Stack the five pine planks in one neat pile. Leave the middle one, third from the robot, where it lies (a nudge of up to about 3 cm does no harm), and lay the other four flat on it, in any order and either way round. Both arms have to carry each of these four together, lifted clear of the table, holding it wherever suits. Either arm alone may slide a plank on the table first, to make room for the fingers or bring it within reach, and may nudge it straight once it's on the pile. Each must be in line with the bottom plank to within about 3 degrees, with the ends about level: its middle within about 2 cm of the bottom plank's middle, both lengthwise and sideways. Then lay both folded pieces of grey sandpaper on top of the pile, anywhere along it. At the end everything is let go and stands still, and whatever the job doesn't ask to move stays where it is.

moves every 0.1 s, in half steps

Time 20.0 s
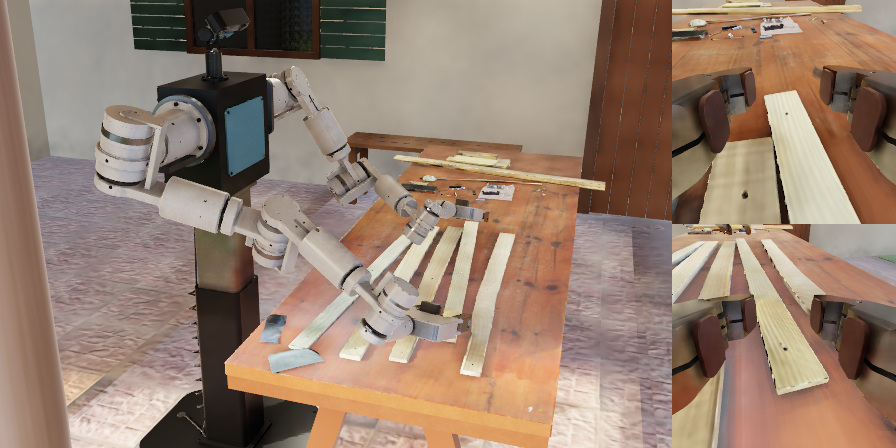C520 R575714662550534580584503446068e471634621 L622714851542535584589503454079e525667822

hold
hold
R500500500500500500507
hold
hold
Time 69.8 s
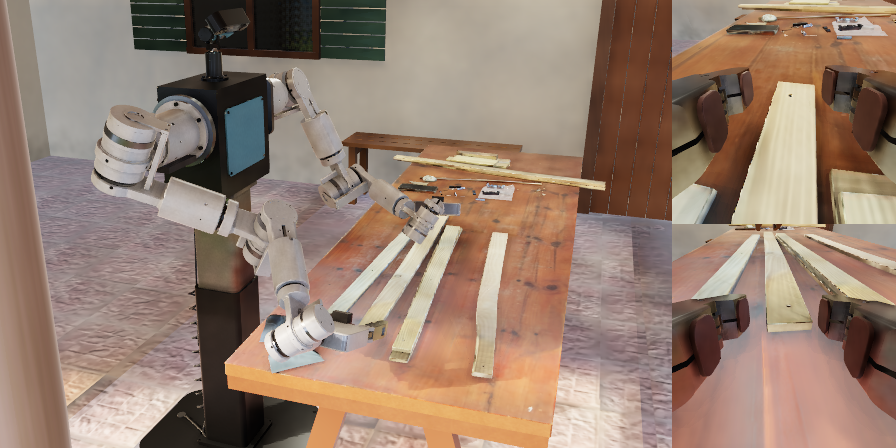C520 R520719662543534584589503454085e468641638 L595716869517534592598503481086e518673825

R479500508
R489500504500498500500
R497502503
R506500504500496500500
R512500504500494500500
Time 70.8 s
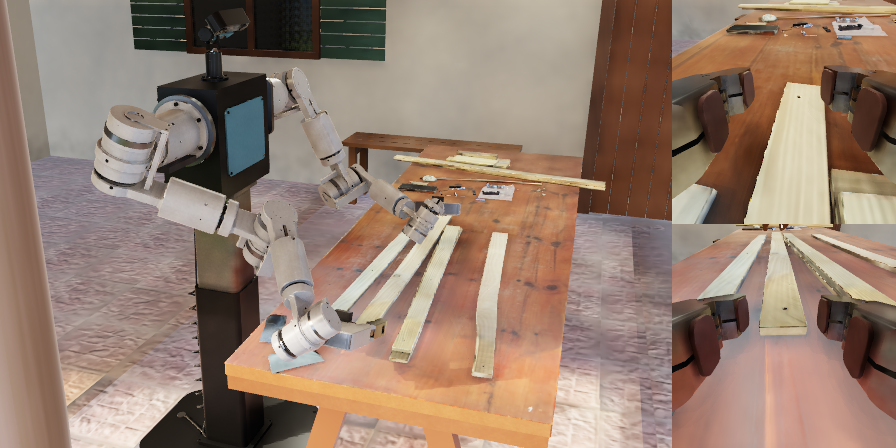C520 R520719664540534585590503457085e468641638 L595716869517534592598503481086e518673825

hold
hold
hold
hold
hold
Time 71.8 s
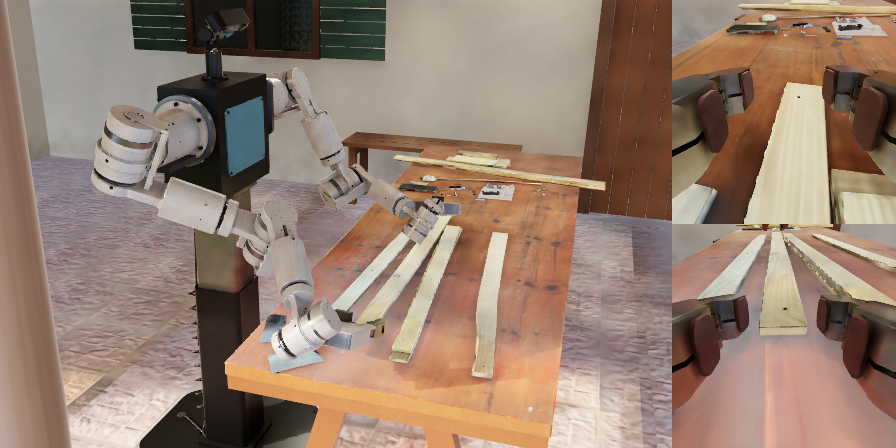C520 R520719664540534585590503457085e468641638 L595716869517534592598503481084e518673825

hold
hold
hold
hold
hold
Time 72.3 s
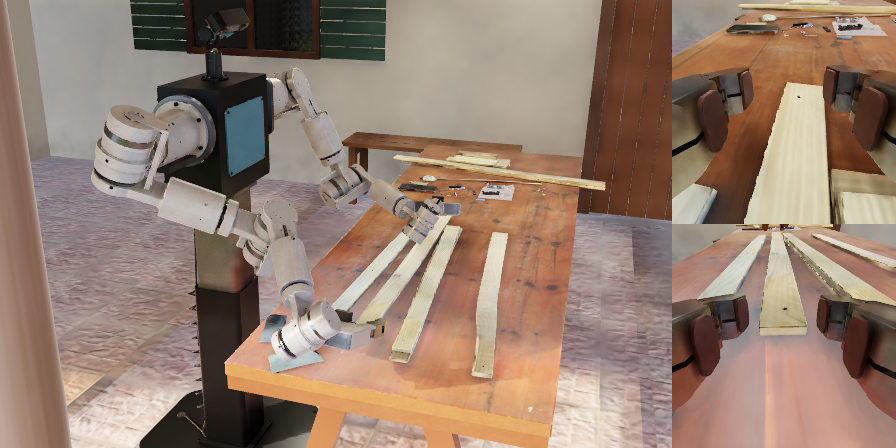C520 R520719664540534585590503457085e468641638 L595716869517534592598503481087e518673825

hold
hold
hold
hold
hold
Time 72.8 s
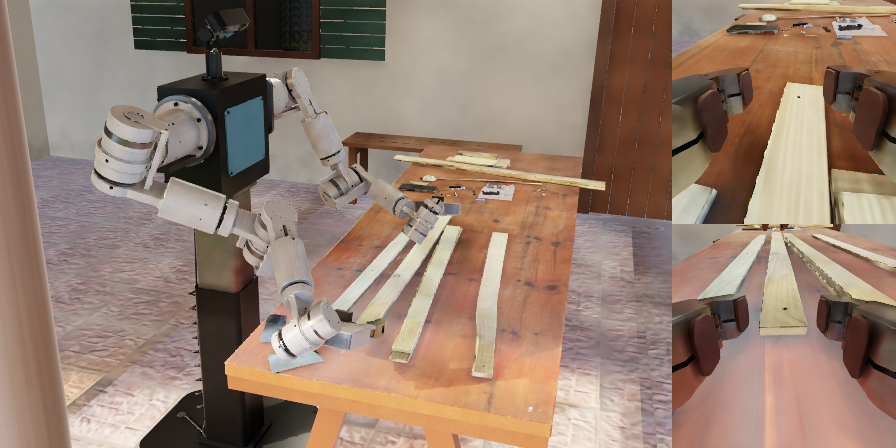C520 R520719664540534585590503457085e468641638 L595716869517534592598503481086e518673825

hold
hold
hold
hold
hold
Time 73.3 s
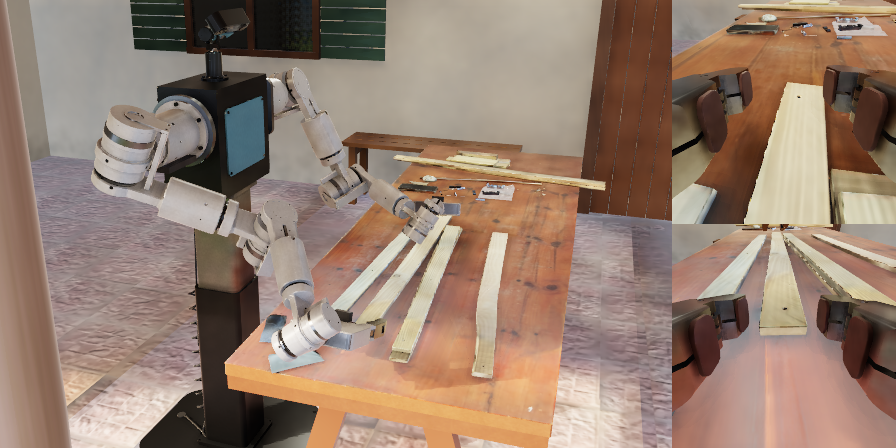C520 R520719664540534585590503457085e468641638 L595716869517534592598503481087e518673825

hold
hold
hold
hold
hold
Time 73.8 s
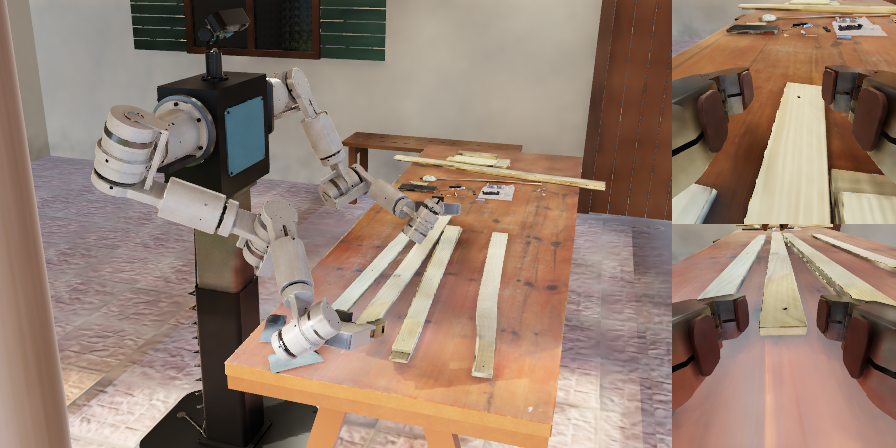C520 R520719664540534585590503457085e468641638 L595716869517534592598503481086e518673825

hold
hold
hold
hold
hold
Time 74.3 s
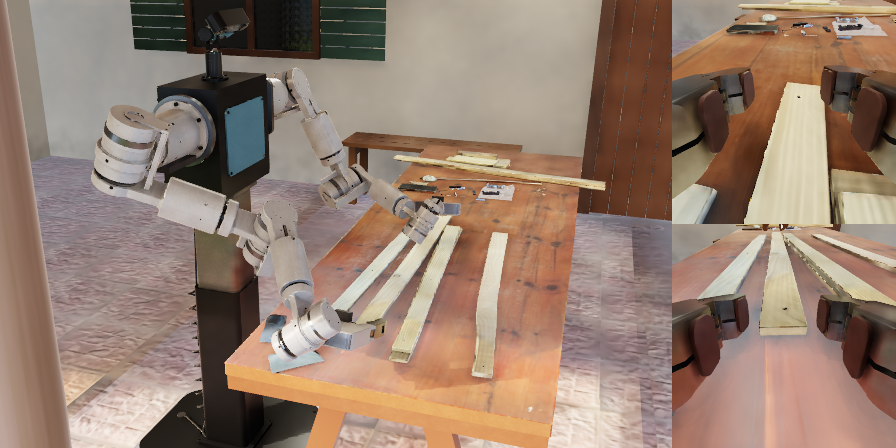C520 R520719664540534585590503457085e468641638 L595716869517534592598503481085e518673825

hold
hold
hold
hold
hold
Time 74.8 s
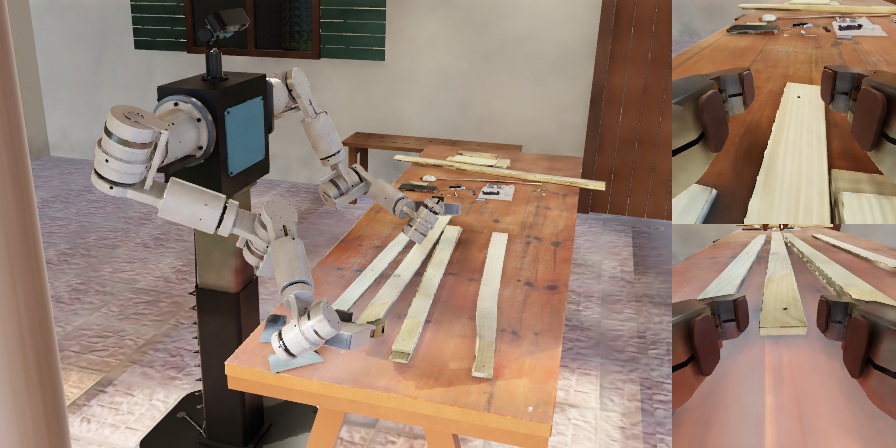C520 R520719664540534585590503457085e468641638 L595716869517534592598503481086e518673825

hold
hold
hold
L500500500500500500505
hold
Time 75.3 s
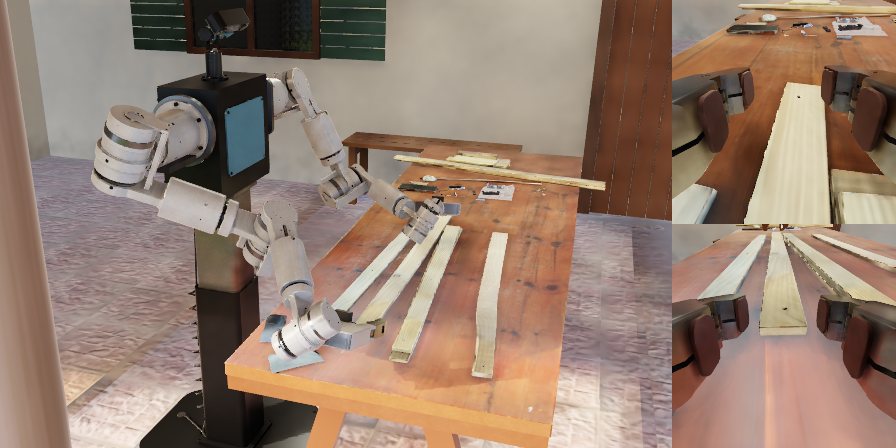C520 R520719664540534585590503457085e468641638 L595716869517534592598503481085e518673825

hold
hold
hold
hold
hold
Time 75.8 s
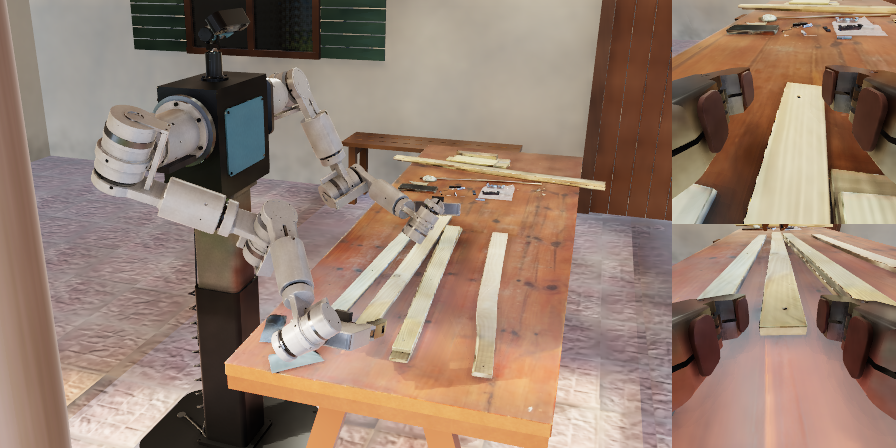C520 R520719664540534585590503457085e468641638 L595716869517534592598503481084e518673825

hold
L500500500500500500505
hold
hold
hold
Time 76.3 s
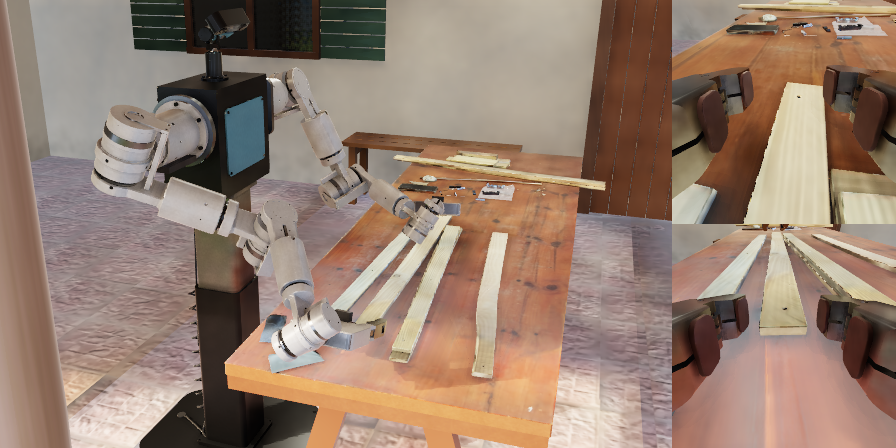C520 R520719664540534585590503457085e468641638 L595716869517534592598503481085e518673825

hold
hold
hold
hold
hold
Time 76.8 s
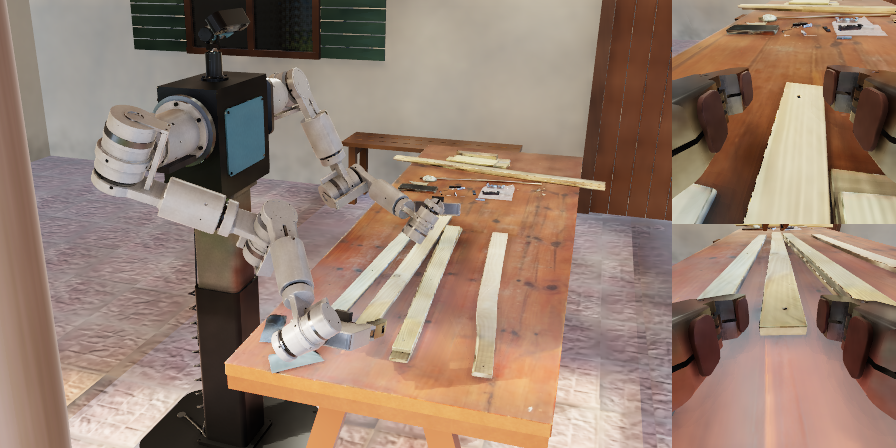C520 R520719664540534585590503457085e468641638 L595716869517534592598503481086e518673825

hold
hold
hold
hold
hold
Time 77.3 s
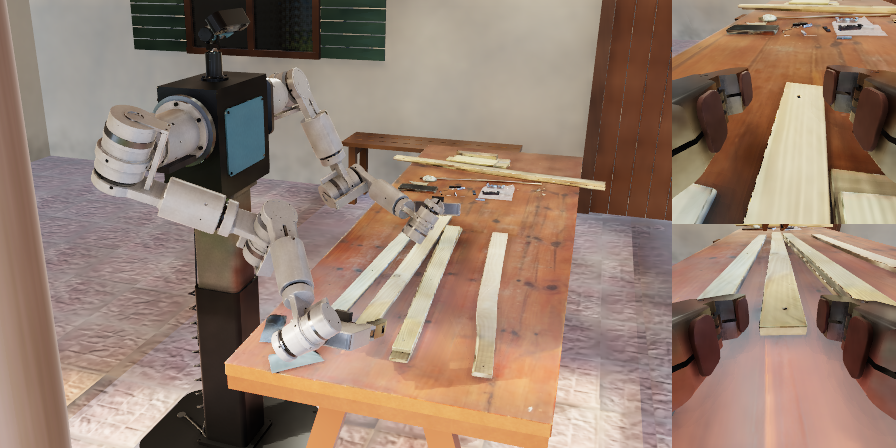C520 R520719664540534585590503457085e468641638 L595716869517534592598503481087e518673825

hold
hold
hold
hold
hold
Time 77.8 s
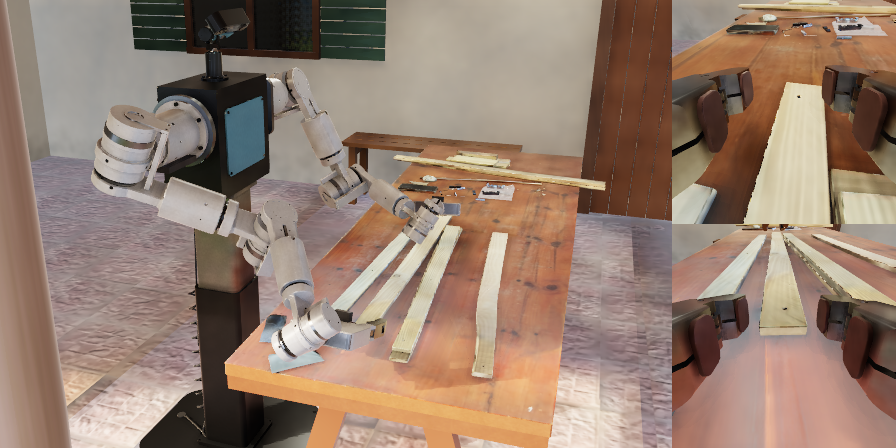C520 R520719664540534585590503457085e468641638 L595716869517534592598503481086e518673825

hold
hold
hold
hold
hold
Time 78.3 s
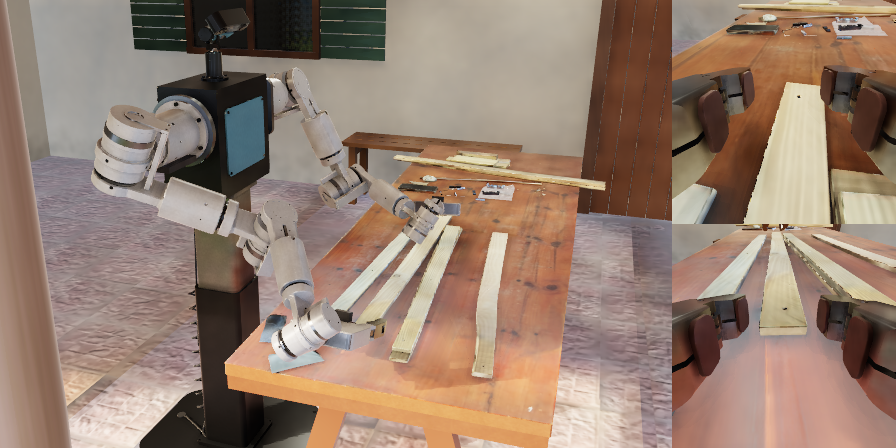C520 R520719664540534585590503457085e468641638 L595716869517534592598503481085e518673825

hold
hold
hold
hold
hold
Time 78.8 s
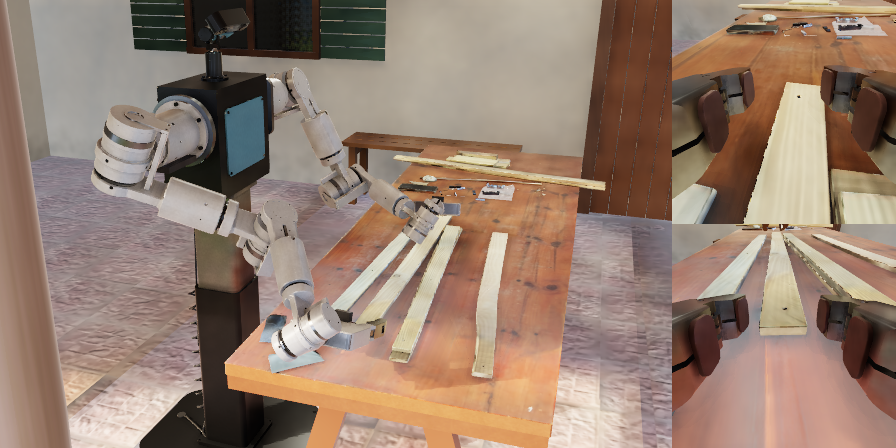C520 R520719664540534585590503457085e468641638 L595716869517534592598503481083e518673825

hold
hold
R500500500500500500494 L502500499
R500500500500500500494 L503500501499502498500
L503502501
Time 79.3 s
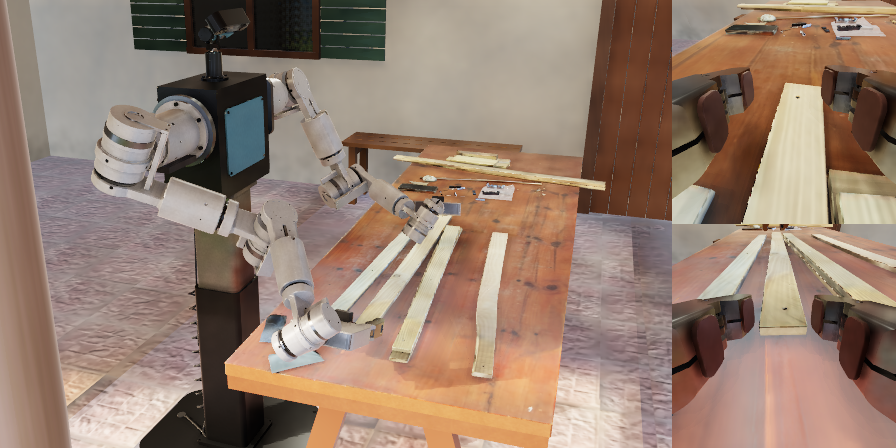C520 R520719664540534585590503457073e468641638 L595716869517535592598503481085e518673825

R500500500498500501505 L505502502500502500500
L505500502
L504500500498502501495
L504502500498504501500
R500500500500500500506 L505502502500502500508
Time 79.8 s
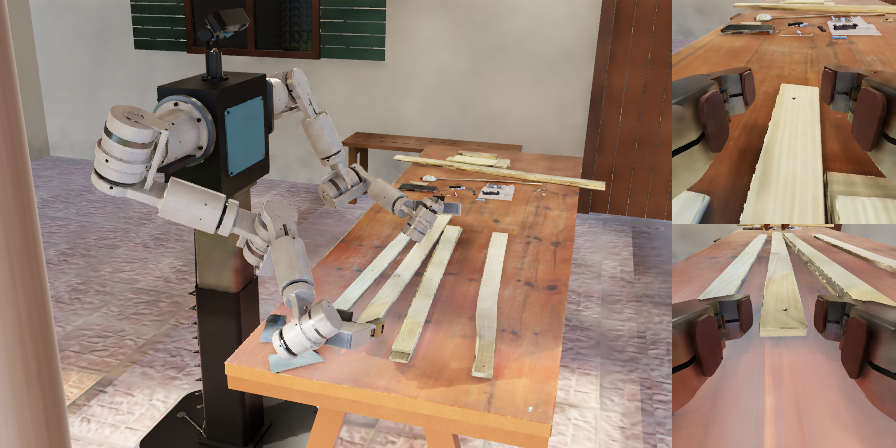C520 R520719664539534586590503457078e468641638 L597716870519535592598503479083e517673826

hold
L504500500500502500505
R500500500500500500506 L504500500
L505502502499504498500
L505502502499504498505
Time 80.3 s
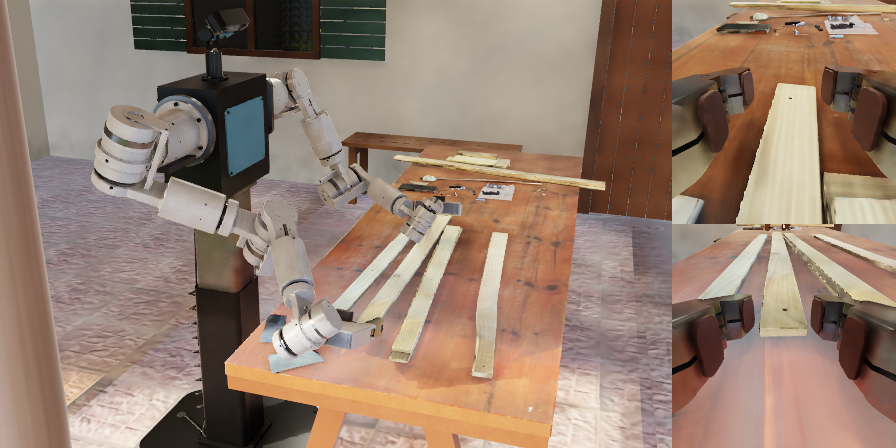C520 R520719664539534586590503457075e468641638 L598716870521535591597503477082e517673827

R500500500500500500505 L503502503
L504500500
L503500501500502500505
R500500500500500500505 L503502501
R500500500500500500505 L505500502
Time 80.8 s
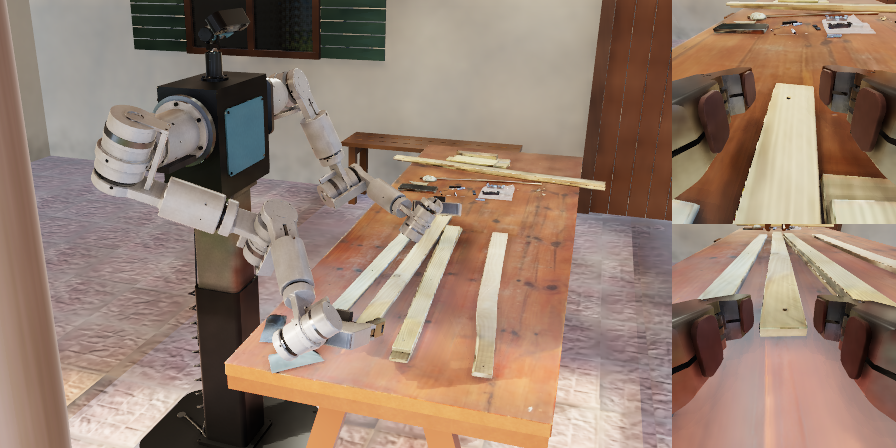C520 R520719664539534586590503457075e468641638 L598716870522535591597502476082e517674828

L505500502500504500505
L504500500
R502500499500500500505 L504502500
L505502502
L505502502500504500500
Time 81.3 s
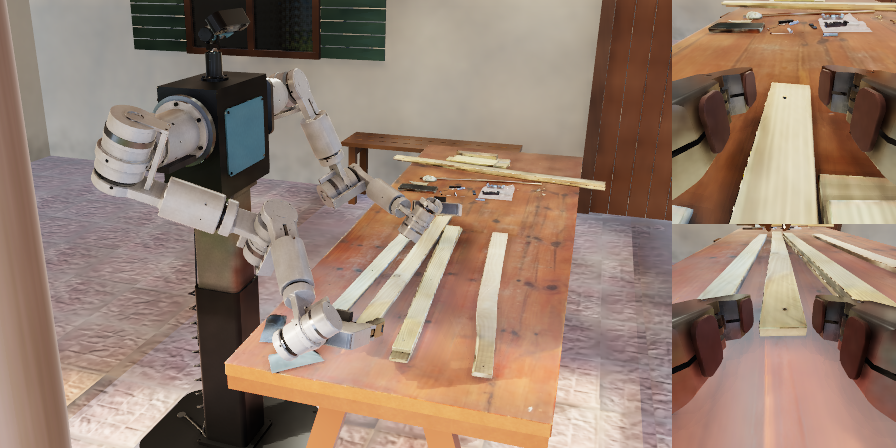C520 R520719664539534585590503457076e468641638 L600717871524535590596503474081e516674830

R500500500500500500505
L500502500
L500504500
R500500500500500500505 L500506500500500500505
L500506500
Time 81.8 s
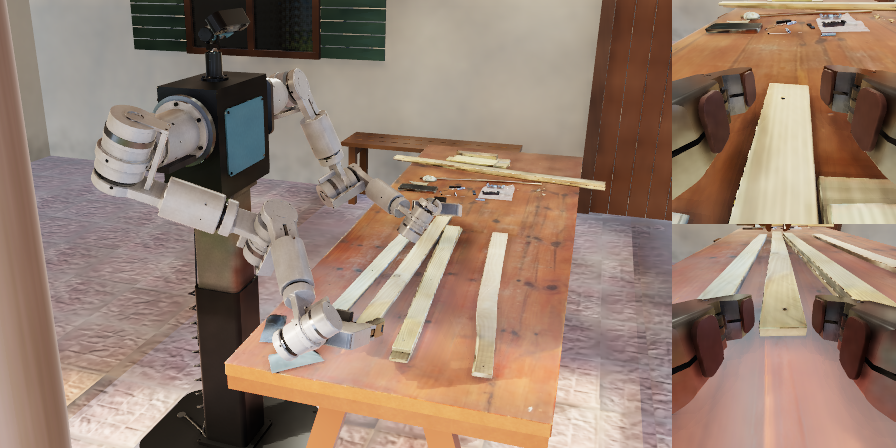C520 R520719664539534585590503457073e468641638 L600717871525535590596503473080e516674830

hold
R501500502500500500506 L502502499500500500505
R500500504
R501500504 L500502500
R502500506500498500506 L500504500499500498505
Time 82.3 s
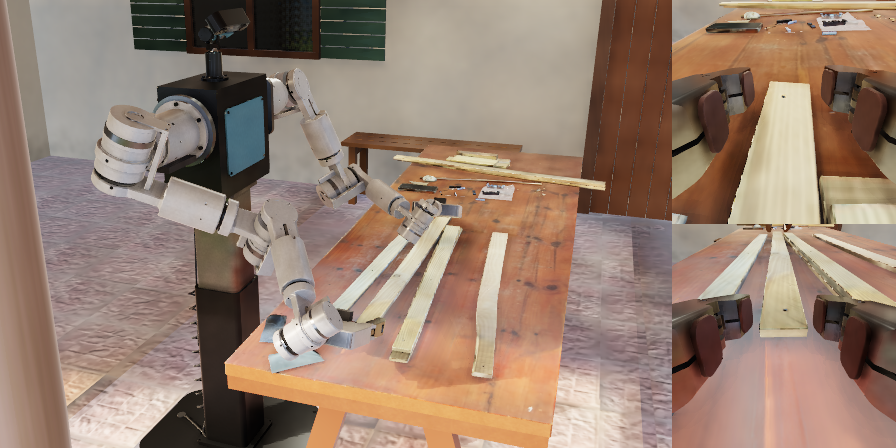C520 R520719664539534586590503457077e468641638 L600718871525535590596503473082e516674830

R502500506 L500504500
R501500504 L500504500
R501500504500500500506 L500502500500500500505
L500502500
R501500504 L500504500
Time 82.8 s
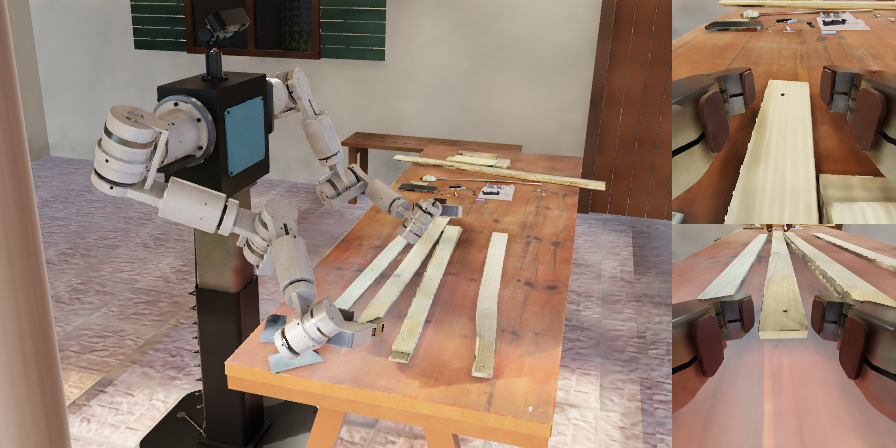C520 R520719665539534586591503458075e468641639 L600719871525535590596503473082e516674830

R502500506 L500504500
R502500506 L500504500
R501500504499498498500 L500504500
R501500504
R501500502500500500505 L500502500
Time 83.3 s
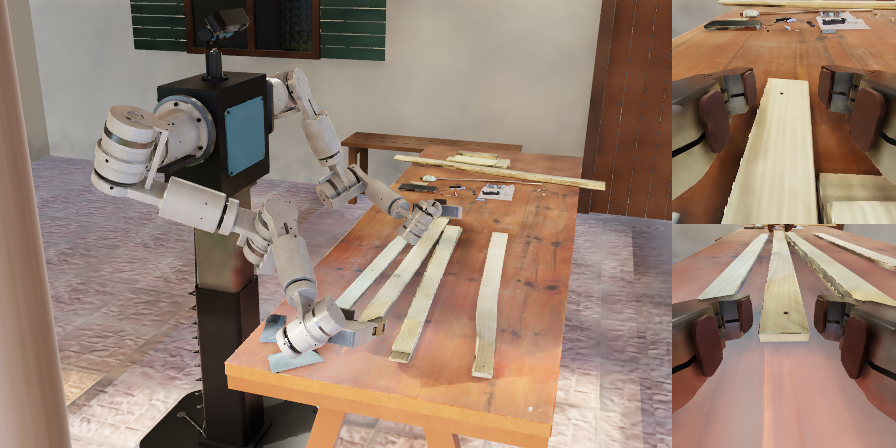C520 R521719666538534586591503458076e468641639 L600719871525535590596502473081e516674830

L500504500500500500505
R500502500 L500504500
R500504500500500500507
L500504500500500500505
R500502500 L500504500
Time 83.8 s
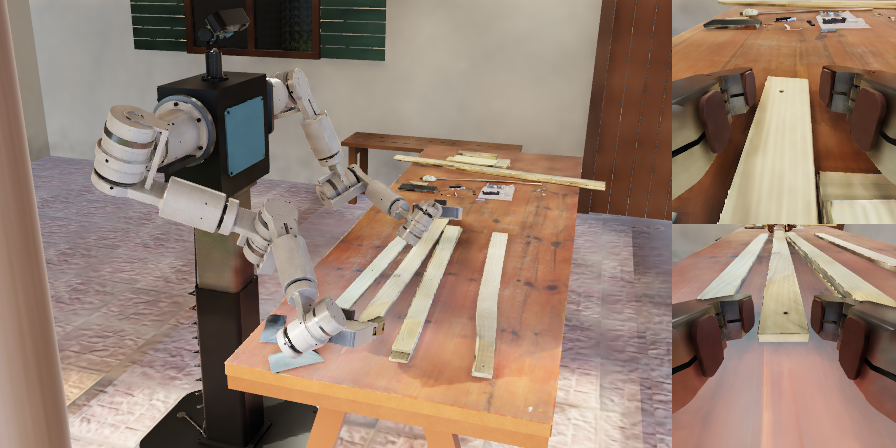C520 R521719666538534586591503458075e468641639 L600720871525535590596502473079e516674829

R500504500500500500506 L500504500
R500504500 L500504500500502500506
R500504500 L500504500
R500500500 L500500500
R500500500 L500500500
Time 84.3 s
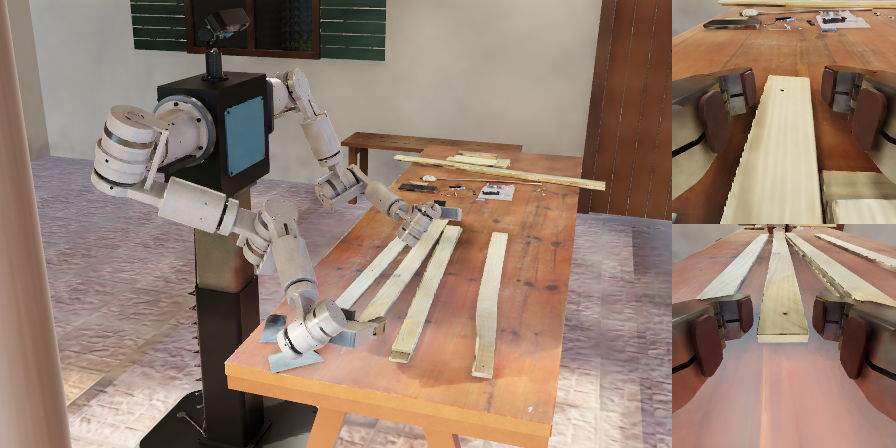C520 R521720667538534586591503458076e468641639 L600720871525535590596503472082e515675830

R500500500
R500498500
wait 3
R500500500500500500486 L500502500500500500480
R500500500500500500486 L500502500500500500480
hold
R500502500500500500505 L500500500500500500505
R500502500500500500460 L500500500500500500460
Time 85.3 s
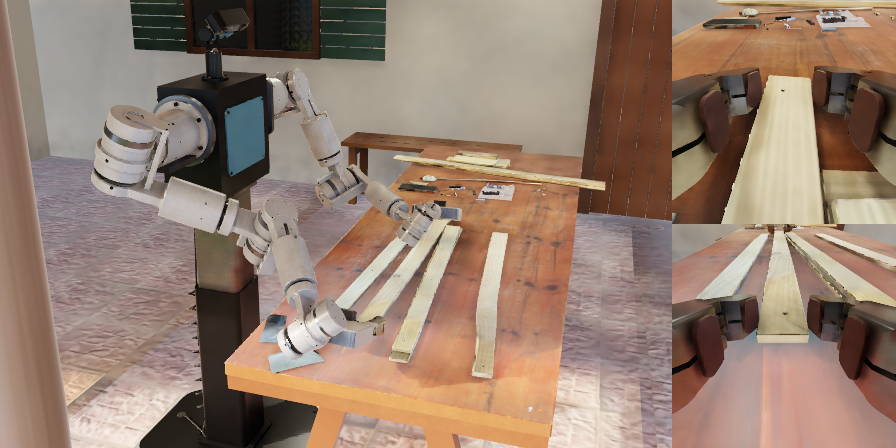C520 R521720667538534586591503459052e468641639 L600720871525535590596503472053e515675830

R500500500500500500460 L500500500500500500460
R500500500500500500470 L500500500500500500466
R500500500500500500487 L500500500500500500485
R500500500500500500487 L501498502500500500484
R500498500500500500487 L500498500500500500484
R496494501 L496494501
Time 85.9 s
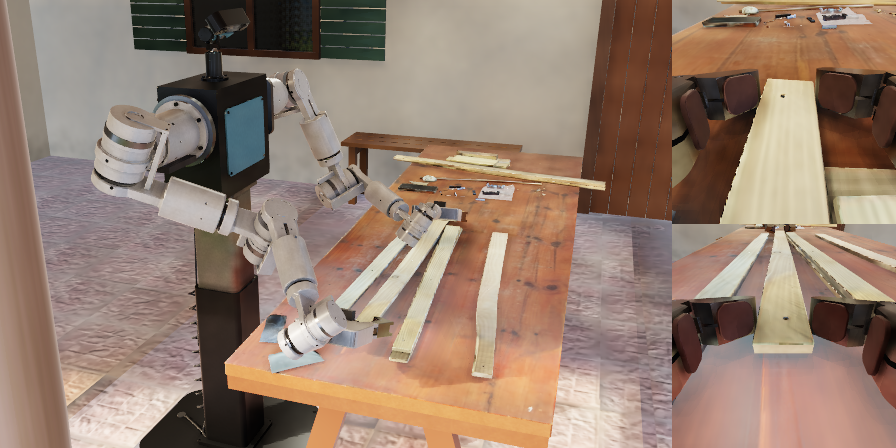C520 R521720667538534586591502459021e468641639 L600721871525535590596503472022e515675830

R492492503 L491492503
R494484502 L492484503
R496474501 L496476501
R498476501 L500476500
R502482499 L500482500
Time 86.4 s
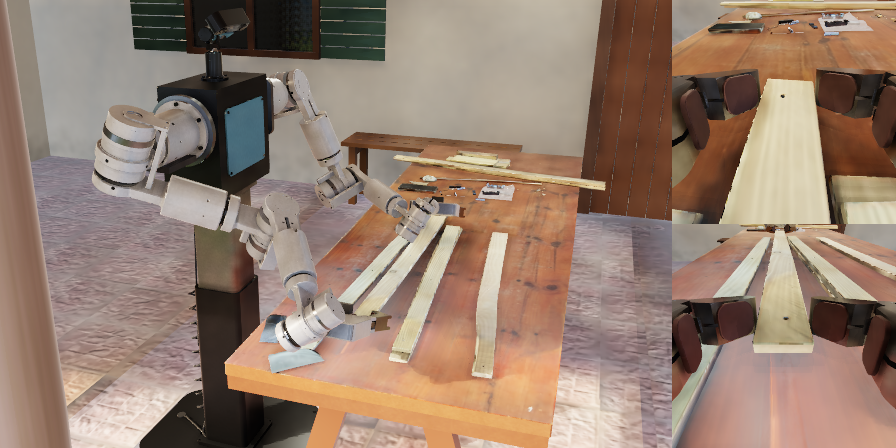C520 R519715667538534586591503459021e469638640 L598717871525535590596503472022e515675832

R502490499 L500490500
R503494501e497504503
R503494503e490522508
Re487526511
Re487526511
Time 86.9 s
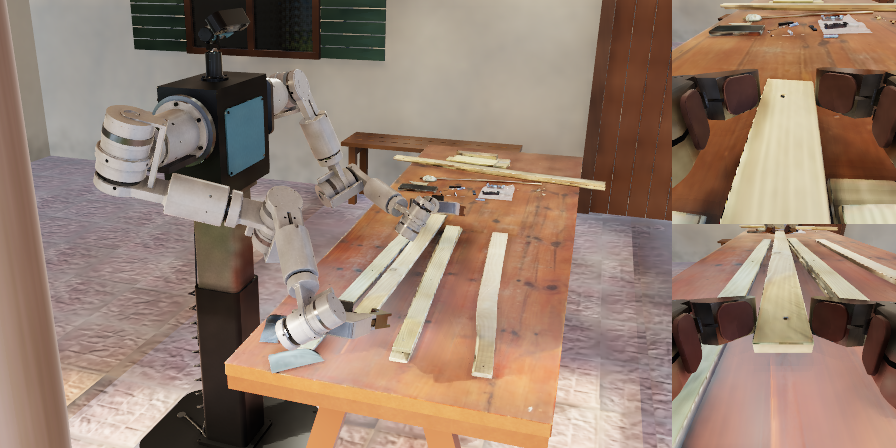C520 R520714667538534586591502459021e471634638 L598716871525535590596503472022e515674832

Re489526510
Re487526511
R508492488e504490488 L503494490
R519486476e503494480 L506486481
R541484444500496500490 L511486455500496500490
R558490415501494502490 L517490430500492500490
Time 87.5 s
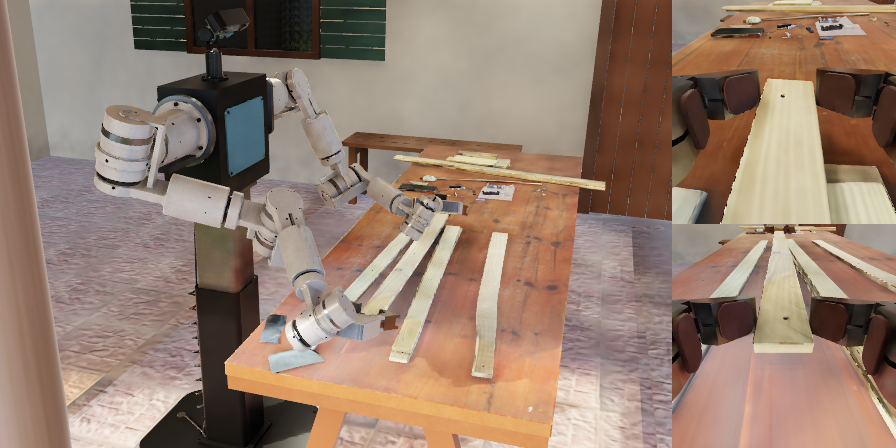C520 R526712659536534587592503460021e471633629 L600713865523535591596504474023e518672825

R570492400500492500490e483518372 L521494418499492498490
R573498392500492500490e463524347 L519496414499492498490
R554510410500494500490 L516504428
R541514427499496498490 L513512442500496500490
R523514458 L508514465
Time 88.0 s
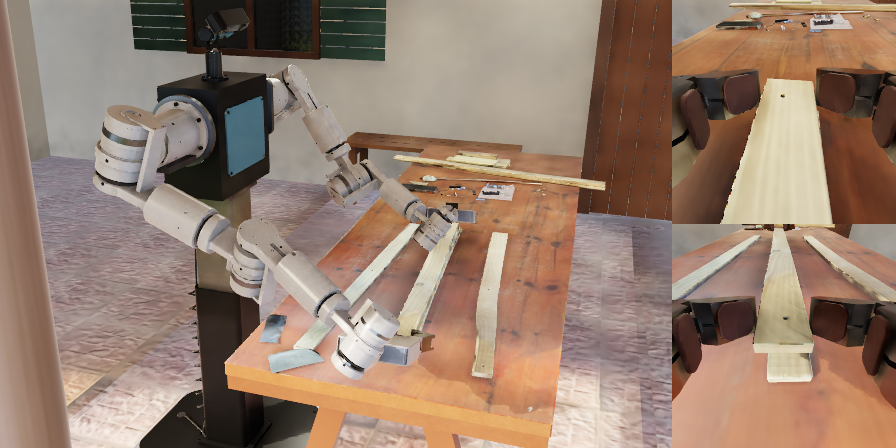C520 R542714637532535588594503465021e461638594 L604714846519535592598503479023e525663802

R504512471 L503510486
R500506494 L499504496
Re484504480
Re488504485
R492512495e491500486
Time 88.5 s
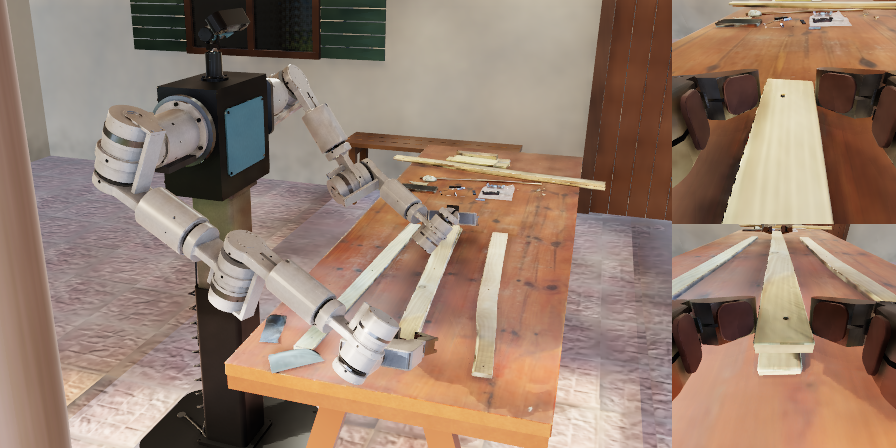C520 R543714635532534588594502465021e455640586 L604716845518535592598504479023e525661799

R497504499e495496487
Re495494487
Re495496487
Re496496489
Re496496489
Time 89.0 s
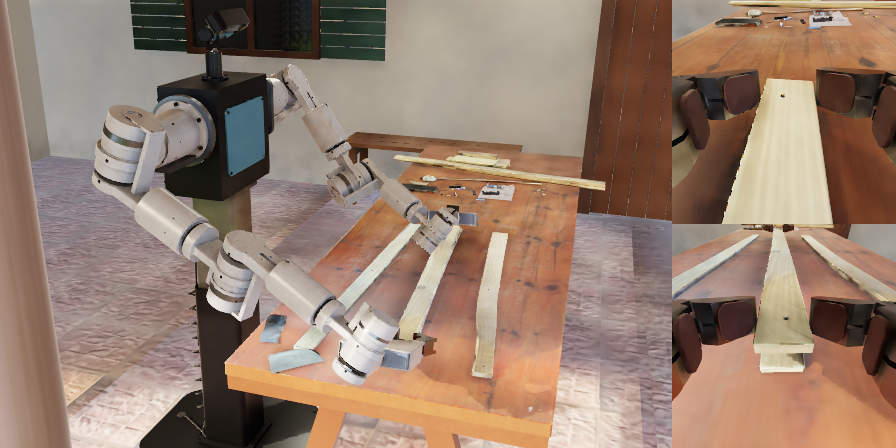C520 R542715635532534588594502465021e455640586 L604716845518535592598504479023e525661799

Re496496489
Re496496489
Re497494491
Re497494491
Re497496491
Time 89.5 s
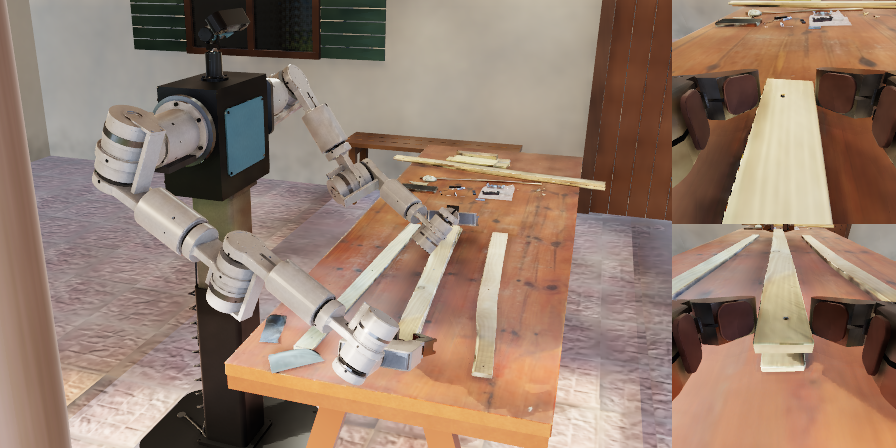C520 R542715635532535588594502465021e455640586 L604716845518535592598504479023e525661799

Re497496491
Re497494491
Re497494491
R500494500500500500540e494496489 L500496500499500498540
R500490500500500500540e502494499 L500492500499500498540
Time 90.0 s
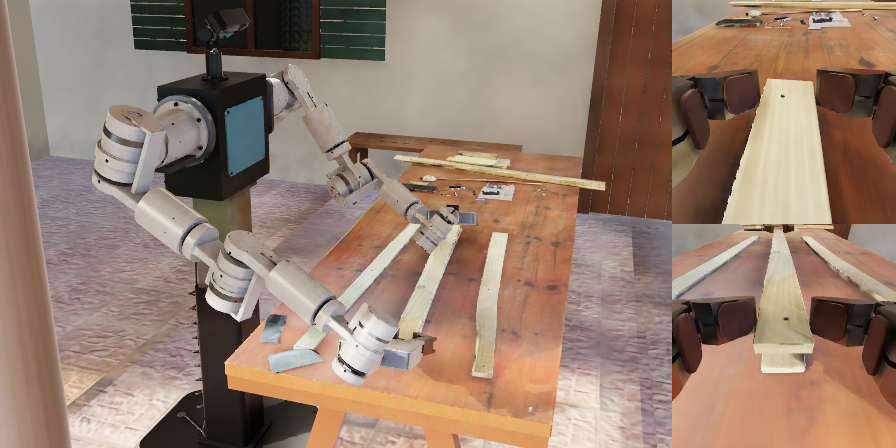C520 R542714635531534588594503466040e455640587 L604715845519535592598503479042e525661799

R499490498500500500540e513490512 L499488498500500500540
R503482501500500500529e516486513 L500482500501500502526
R513482495500502500524 L506484498500500500520
R522488490499504498507 L509488495500502500506
R550492467499516498500 L520490486500508500500
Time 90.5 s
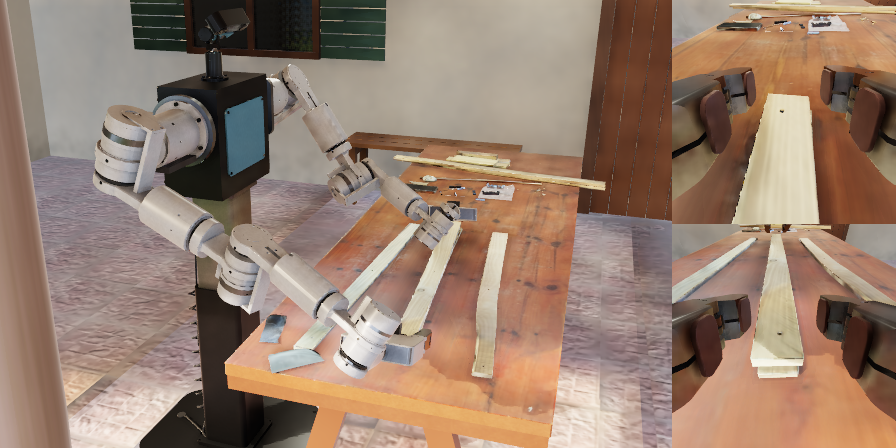C520 R545711633534535587593503463082e458638589 L606712844519535592598503478082e526661800

R577494448500526500500 L533494479500512500500
R592496438500530500514e488490473 L540496475500514500507
R599498434500532500506e486490469 L543498471500516500500
R601496433502532499506e486494473 L542500470500516500500
R603496432501532497509e485498476 L543498471500516500506
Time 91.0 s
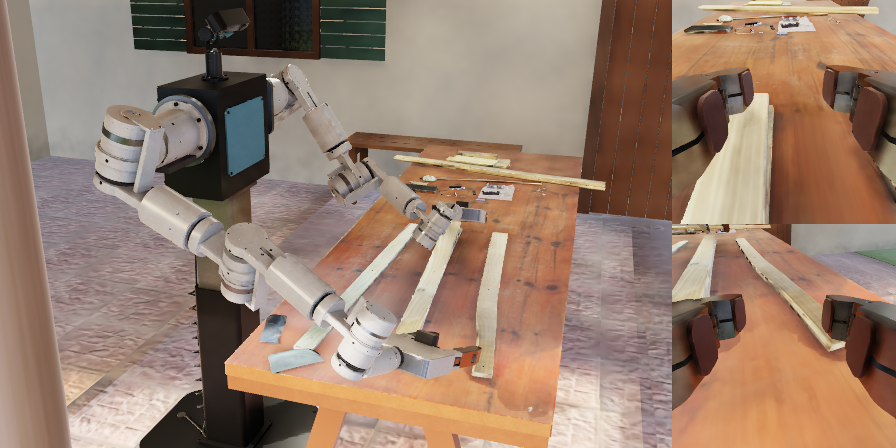C520 R572710615559535573577503436095e457636586 L617710837532536588594502465086e526661800

R604498430499532498505 L545498471501516502500
R600500431500532500507 L543500471503516501500
R589498441500528500500 L543498471502516499505
R579500454500522500508 L543500471500516500500
R545500490499508498505 L543500473500516500500
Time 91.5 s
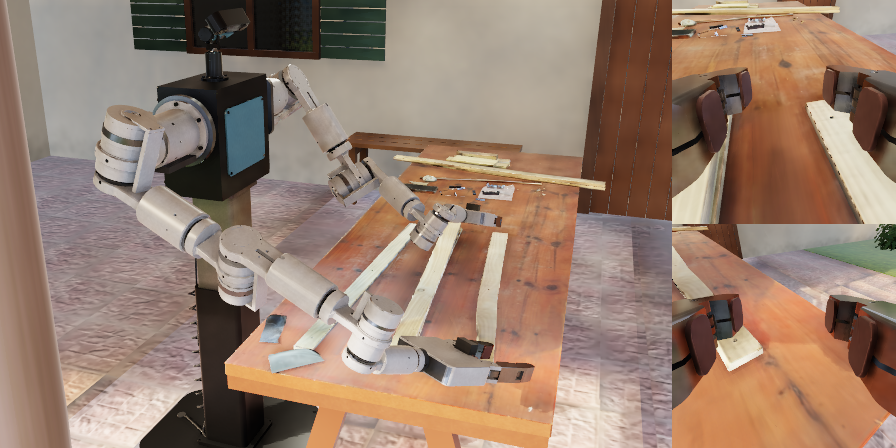C520 R596710601576535555558503419101e455637583 L629710829545535582587502451089e526661801

R511498524499494498500 L543500471500516500500
R484500544502486499500 L543500471500514500500
R468498559502480499500 L543498471500516500500
R463502550502484499500 L544498469500516500506
R463506537502490499500 L542502474502514499506
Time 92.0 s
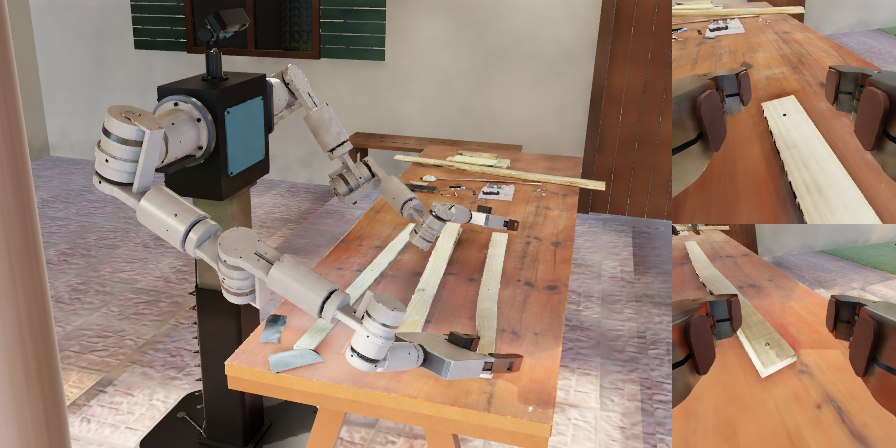C520 R590710612569534564567503426101e452639582 L641711820558535574579501438092e527660802

R473518512500502500500e396554426 L542512474502512499500
R480526492498512501500e374560414 L538524475501508502500
R479518484499510498500e410540446 L526520484
R485514488499506498500 L517516487
R496508495 L507510495
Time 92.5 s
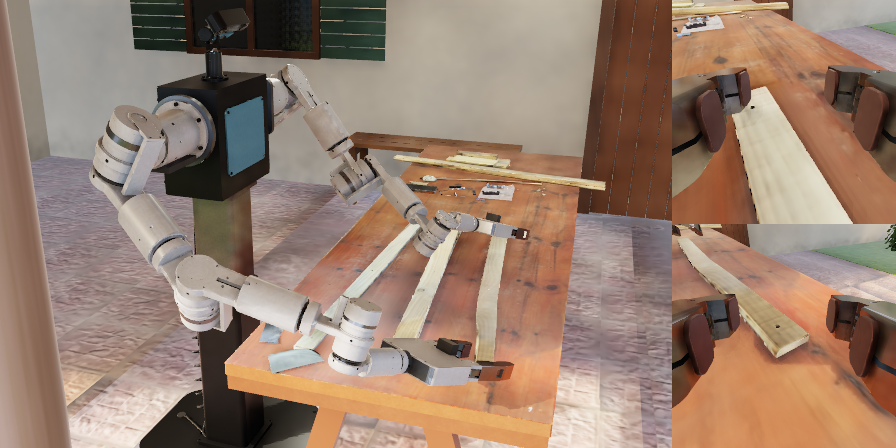C520 R586715611573534559562503422101e435647571 L648716816561535571575503434092e528657798

R497504499
R500500500
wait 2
R500508504
R496514506
R493518509498498501500
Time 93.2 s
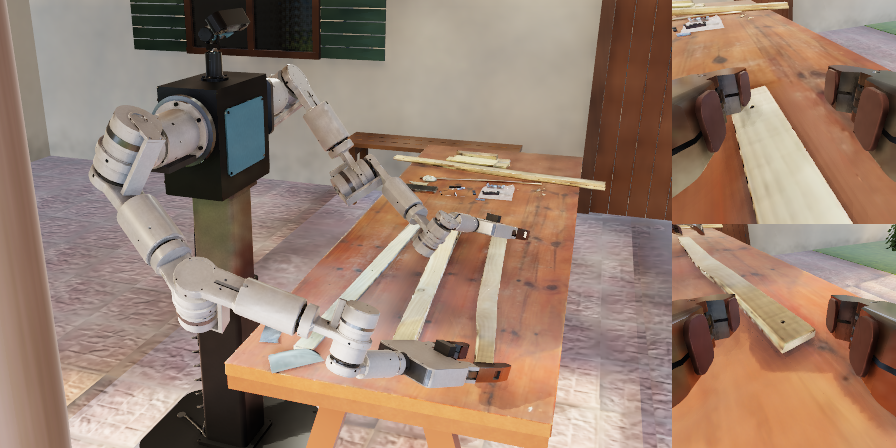C520 R585717612573534559562503422101e434649570 L649716816561535571575503434092e528657797

R493520511
R492512514
R488504513
R483504511500498500500
R480504510500496500500
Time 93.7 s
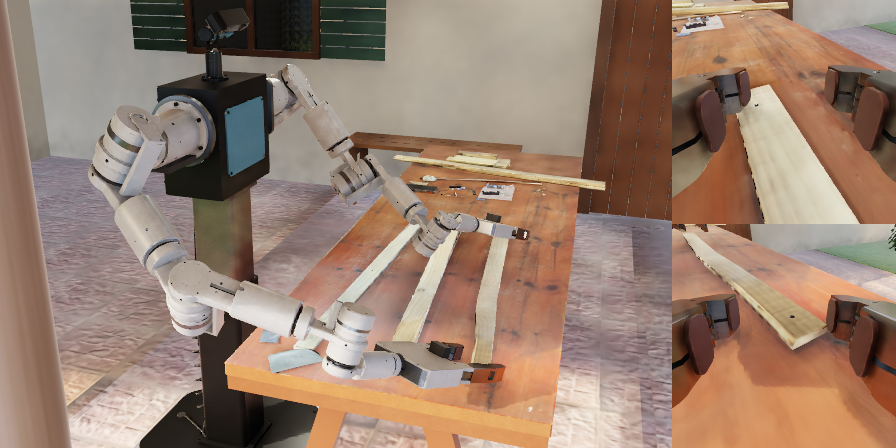C520 R583719615572534560563503423101e432650570 L649716816561535571575503434092e528657797

R480500510500496500500
R480500510500496500500
R480500510500494500500
R480502510
R482502509500496500500
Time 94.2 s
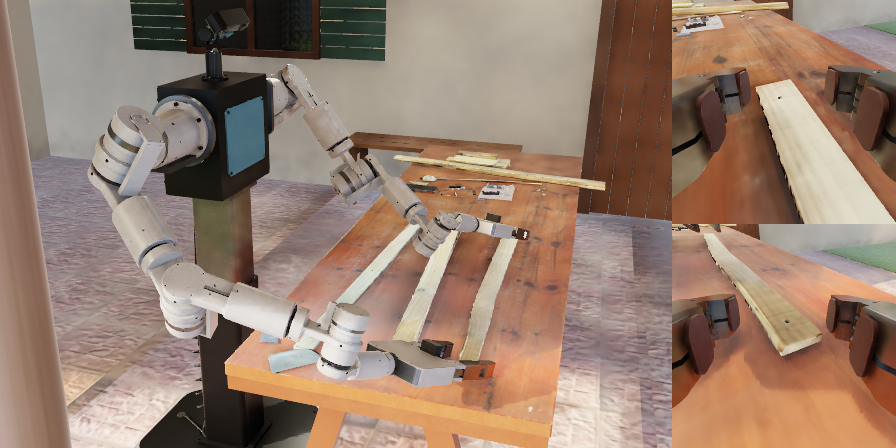C520 R577719618569534563567503426101e429650568 L649716816561535571575503434092e528657797

R479502508
R482500509497496499500
R482502509
R494500502500496500500
R504500494500494500500
